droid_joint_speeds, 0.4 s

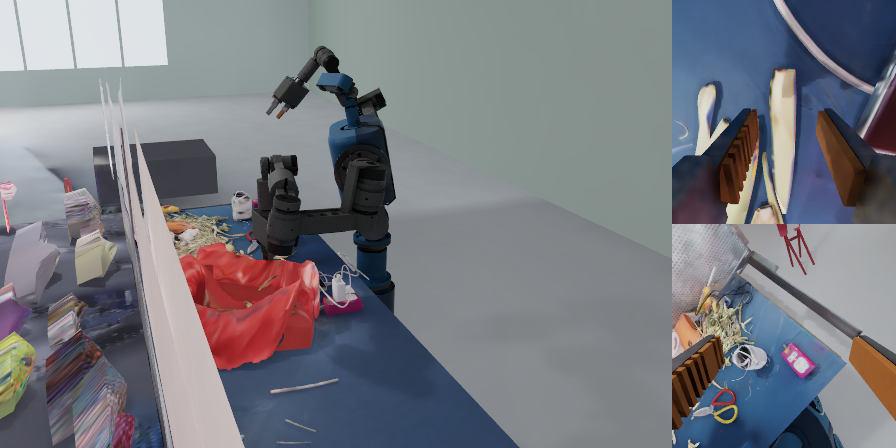R joints 75 5 -116 -76 -110 -113, 360 -497 358, 63 1 -77, -42 -83 -36, 68. L joints -22 54 -117 -100 92 72, 322 239 53, 0 1 -100, -47 89 1, 31. Base. Head 30 58. Camera 122 2013 822, 0 -94 -34, -100 0 0

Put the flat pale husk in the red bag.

[0.00, 0.00, 0.00, 0.00, 0.00, 0.00, 0.00, 0.06, 0.00, -0.01, 0.06, -0.02, -0.01, 0.57, 0.000, 0.000, 0.000, 0.00, 0.00]
